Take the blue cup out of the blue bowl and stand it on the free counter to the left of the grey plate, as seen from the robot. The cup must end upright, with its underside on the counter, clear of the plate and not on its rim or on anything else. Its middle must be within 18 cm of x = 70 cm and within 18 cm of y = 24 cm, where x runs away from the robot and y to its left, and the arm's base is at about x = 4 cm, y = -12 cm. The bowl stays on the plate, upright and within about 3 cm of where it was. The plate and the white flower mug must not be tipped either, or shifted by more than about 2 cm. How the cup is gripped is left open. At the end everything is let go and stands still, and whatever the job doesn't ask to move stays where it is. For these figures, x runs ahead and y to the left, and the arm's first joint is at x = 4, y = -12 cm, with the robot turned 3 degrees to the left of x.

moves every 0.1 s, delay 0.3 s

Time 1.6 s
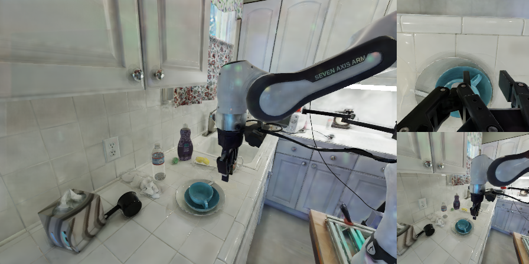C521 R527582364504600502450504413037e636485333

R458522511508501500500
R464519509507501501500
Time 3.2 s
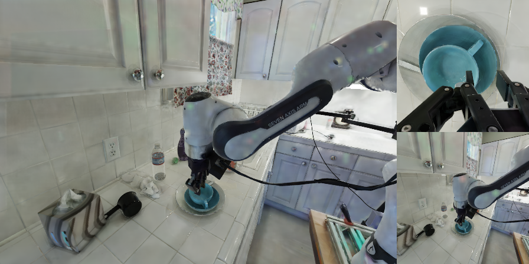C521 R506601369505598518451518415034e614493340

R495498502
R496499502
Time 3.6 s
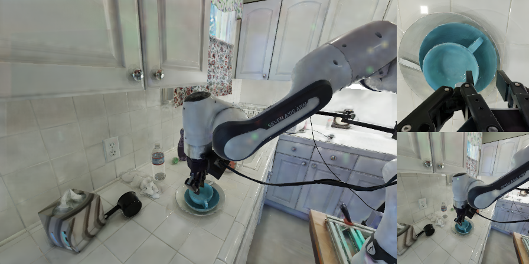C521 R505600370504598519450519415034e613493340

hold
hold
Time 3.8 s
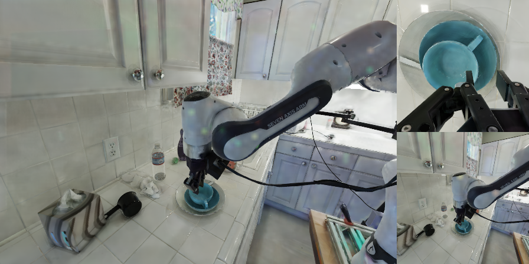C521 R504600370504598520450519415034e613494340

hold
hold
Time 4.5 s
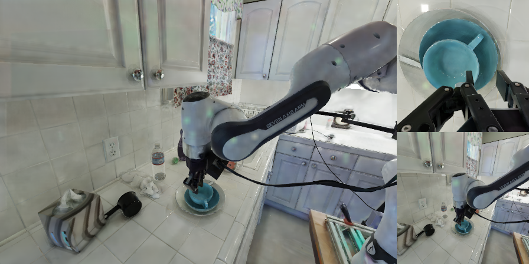C521 R504601370504598520450519416034e612494340

R496541511
R499535509
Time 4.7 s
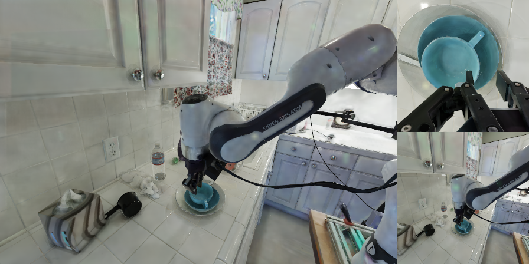C521 R503603372504598520450519416034e610495341

R500529507
R502521505
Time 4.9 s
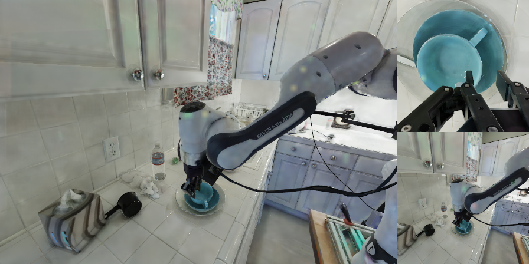C521 R502609374504598520450519415034e607497342

R503515504
R503509503499500500492
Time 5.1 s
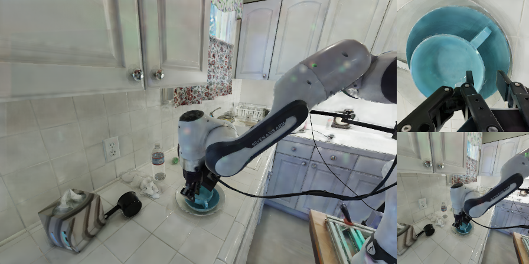C521 R501615375504598520450519415034e605499343

R503505502499500500492
R503502501499500501469
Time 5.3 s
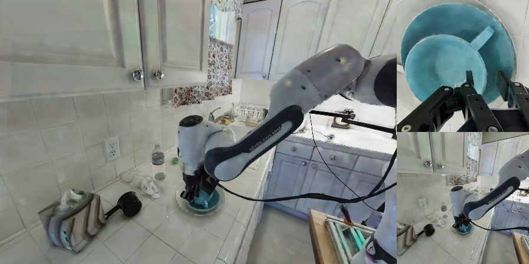C521 R501619376504598520450519415034e603500344

R503501501499500501474
R504500501499500500478
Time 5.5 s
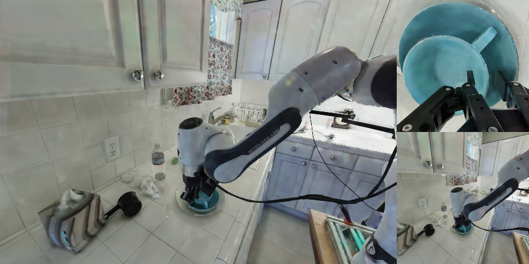C521 R501620376505598520450520415029e603501344

R505500501499500500488
R505501500
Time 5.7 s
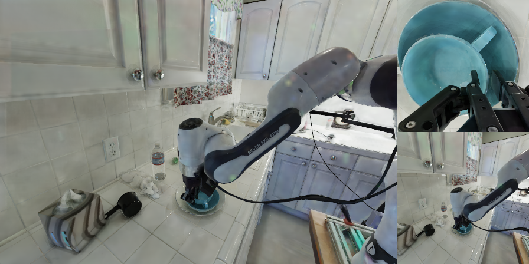C521 R501620376504598520450519415018e603501344

R504501499
R504501498
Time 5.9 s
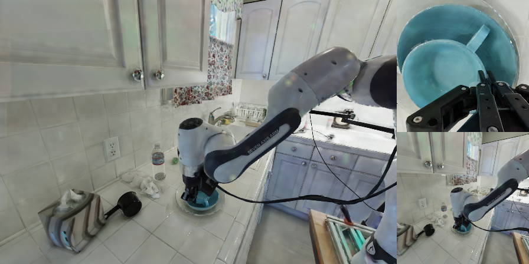C521 R501620376504598520450519415004e603501344

R504501498
R504500498
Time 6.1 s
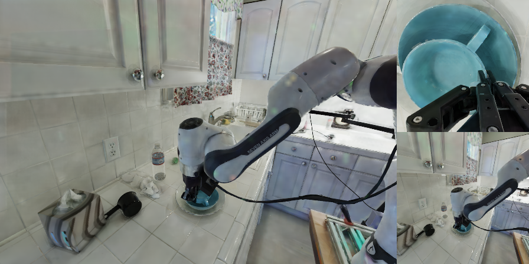C521 R501620377504598520450519416004e603501344

R504500498
R504501498
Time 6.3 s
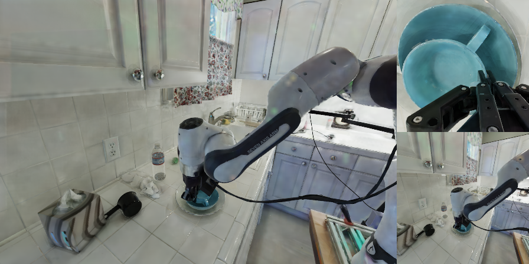C521 R501620377504598520450519416004e603501345

R504493497
R504485497
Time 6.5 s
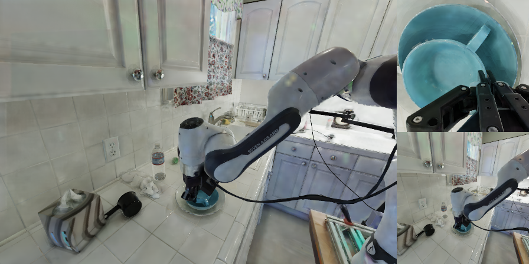C521 R501620377504598520450519415004e603501345

R503469495498500498497
R501453493496500497497
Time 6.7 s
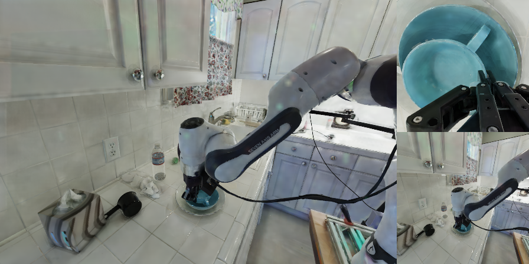C521 R501620377504598519450519415004e603501345

R499448489494500495497
R495448487493500495497
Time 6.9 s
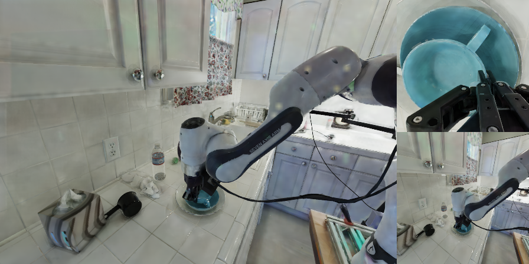C521 R502620376504598519451519415004e604500344

R493463489495501496497
R493477493496501497497
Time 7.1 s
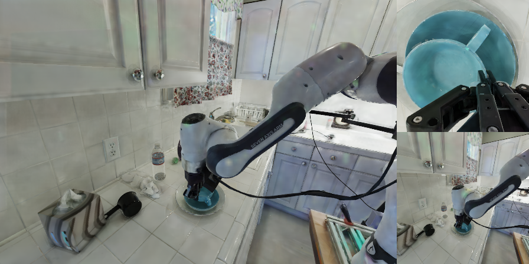C521 R503615375505598518451518415004e606499344

R494489497498501498497
R494493499
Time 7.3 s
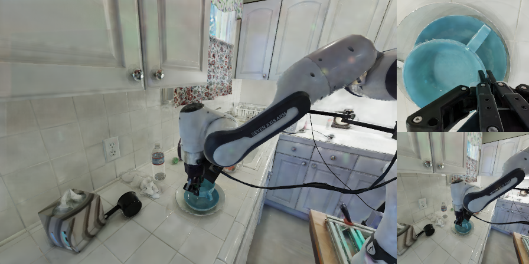C521 R503608374507599515451516414004e608497343

R494493499
R494493499
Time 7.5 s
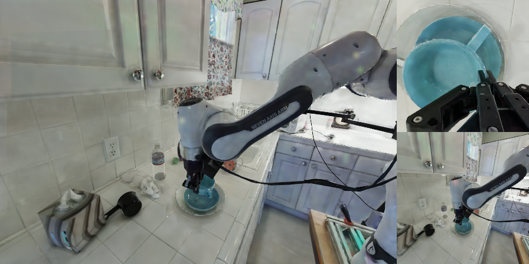C521 R503606373507599514451515414004e608497343

R493494499
R493496499
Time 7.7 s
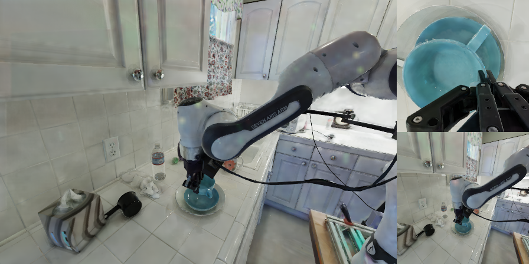C521 R503606373507599514451515414004e608497343

R494498500
R496501500
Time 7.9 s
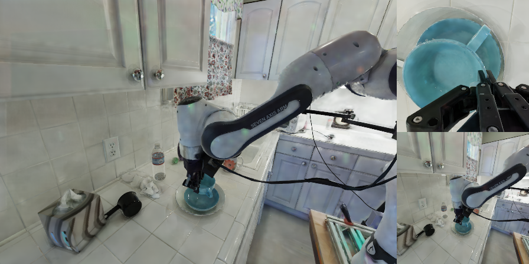C521 R503605373508599513451515414004e608497343

R498502500
hold
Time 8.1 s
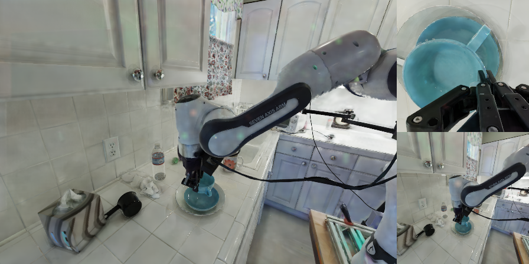C521 R502604373508599513451515414004e607497343

hold
hold
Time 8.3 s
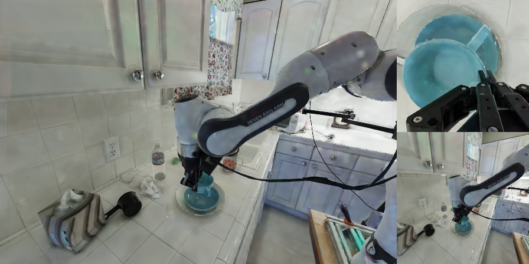C521 R501604373509599512451515414004e607498343

R501498500
R501498500
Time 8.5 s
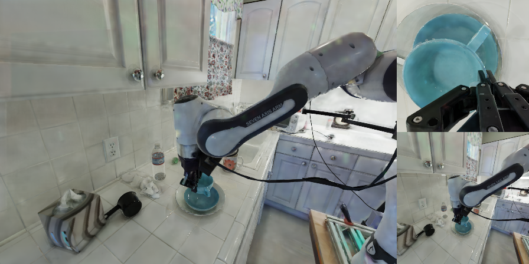C521 R501605373509599512451515414004e606498343

R502498501
R502498501
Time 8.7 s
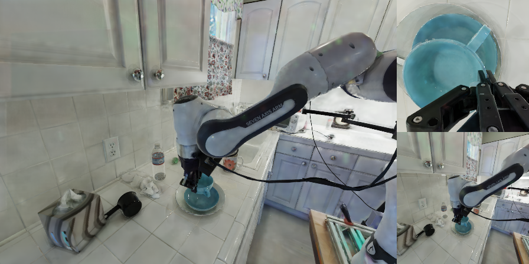C521 R501605372509599512451515414004e606498343

R502499501
R502499501
R502499501
R502499500
R502499500
R502499499
R502499499
hold
R502500500
R502501500
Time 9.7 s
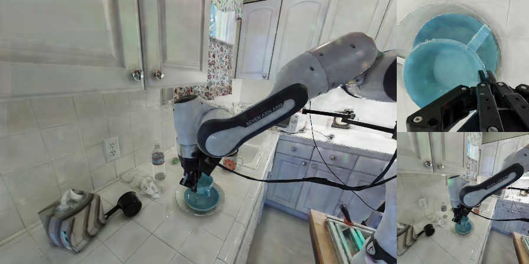C521 R501604373509599512451515414004e606498343

R502501500
R502501500
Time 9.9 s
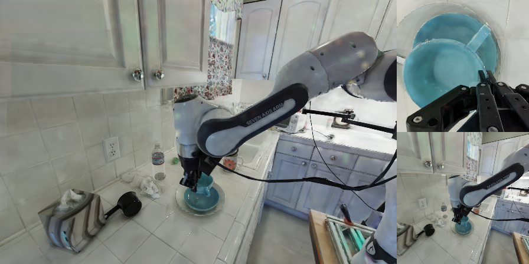C521 R501604373509599513451515414004e606498343

hold
hold
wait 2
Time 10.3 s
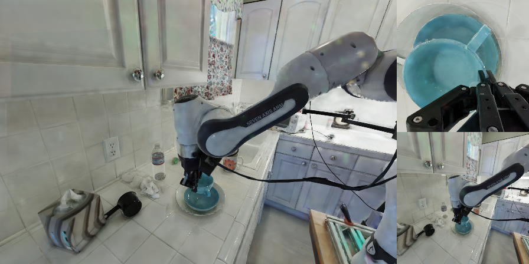C521 R501604373509599513451515414004e607498343

hold
R495500492
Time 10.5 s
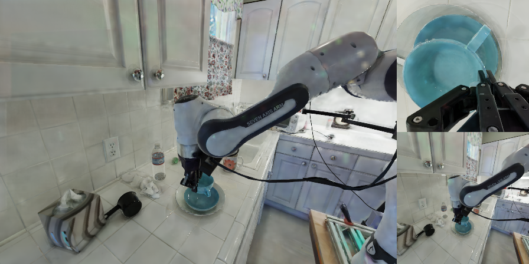C521 R501604372509599513451515414004e607498343

R491499483
R484500471
R478500462
R476500461
R472502460
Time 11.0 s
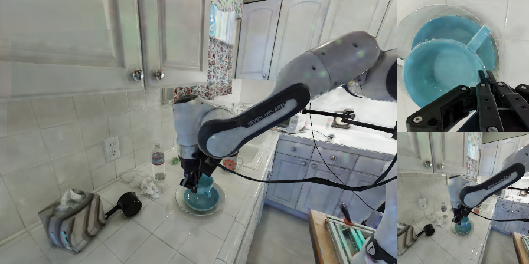C521 R501604370509599513451515414004e607498342

R469505461
R467508461
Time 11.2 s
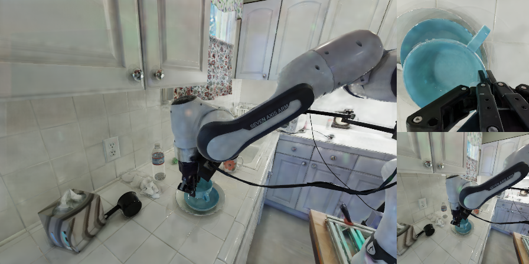C521 R499604364508599513452515414004e606498341

R472509472
R471512472
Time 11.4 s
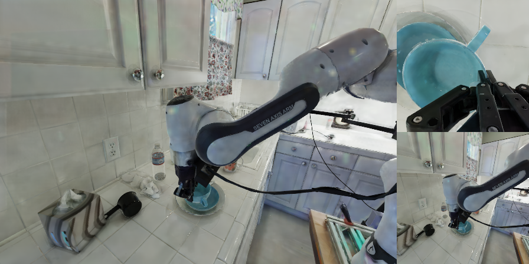C521 R497603358508599513452515414004e605498339

R470514471
R467516466
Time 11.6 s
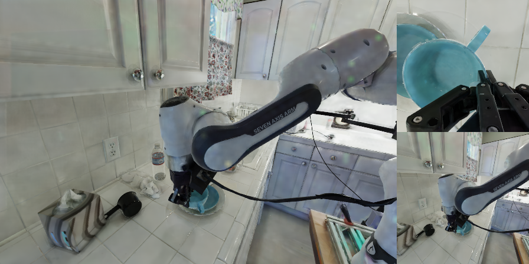C521 R494603352508599513452515414004e603499338

R472514474
R472520475
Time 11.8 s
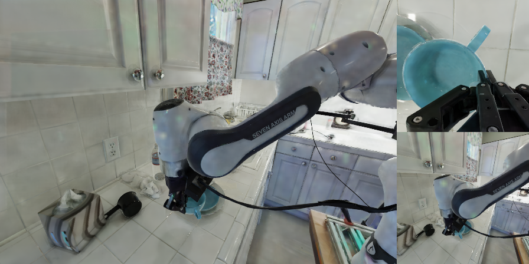C521 R492604347508599512452515414004e601501337

R472525476
R472528476
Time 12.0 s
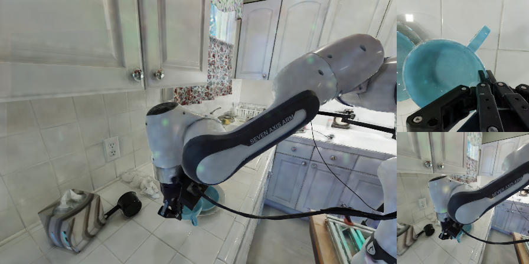C521 R489606342508599512451514414004e598503336

R474535478
R475541482
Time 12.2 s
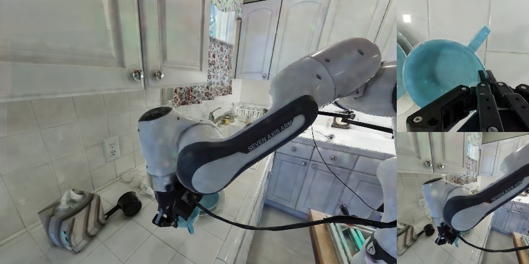C521 R487608337508599511451514414004e596505335

R479539490
R480536496
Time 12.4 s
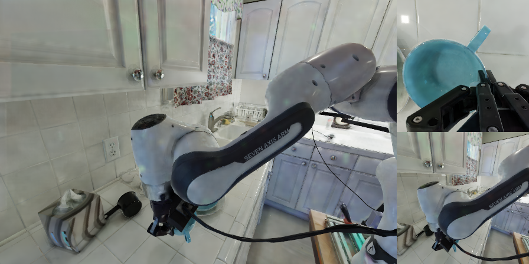C521 R485611333509599511451514414004e593507334

R481527501
R482518502
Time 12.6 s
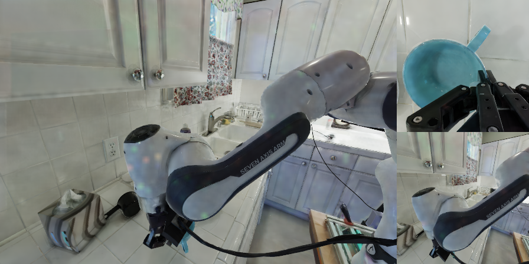C521 R484616330510599512452515414004e591510333

R483512503
R484508503
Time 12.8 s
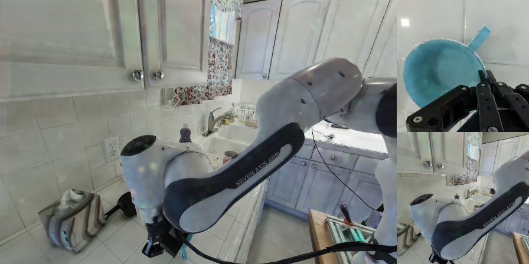C521 R484621329511599512452516414004e588513332

R484507503501500503526
R484507503501500503526
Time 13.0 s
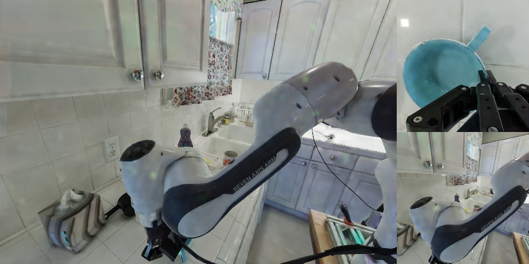C521 R483623329511599512452516414004e588514332

R485508503501500503523
R485508503501500502514
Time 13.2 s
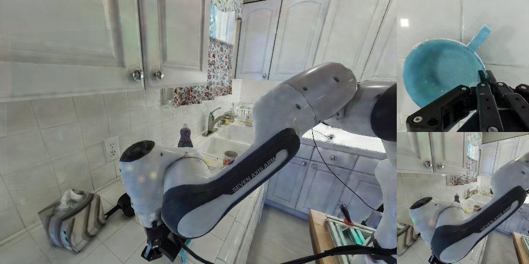C521 R483623329511599511452515414005e587514332

R488508502501500502505
R491507501
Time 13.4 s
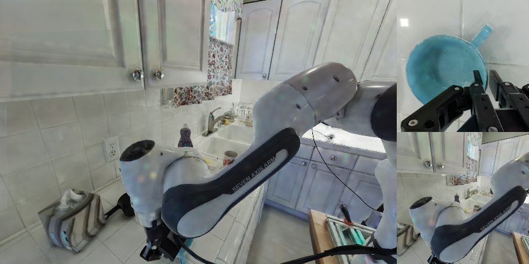C521 R483623329511599512452515414021e587514332

R494504499
R498501499
